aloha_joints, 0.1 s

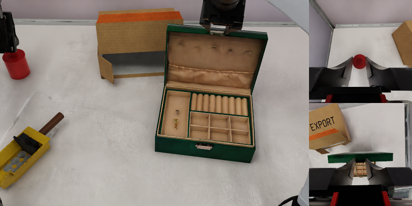R joints 28 102 106 -57 23 28, 405 -146 246, 67 -9 -73, -13 -99 0, 34. L joints 12 106 63 18 15 7, 510 396 120, 92 -2 -40, -3 -100 0, 39. Camera -246 -5 699, 67 0 -74, 1 -100 1
[0.214, 1.853, 1.102, 0.321, 0.253, 0.119, 0.48, 0.484, 1.781, 1.842, -0.991, 0.406, 0.487, 0.41]

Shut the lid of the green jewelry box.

[0.214, 1.853, 1.102, 0.321, 0.253, 0.119, 0.49, 0.541, 1.670, 1.699, -0.939, 0.470, 0.572, 0.00]
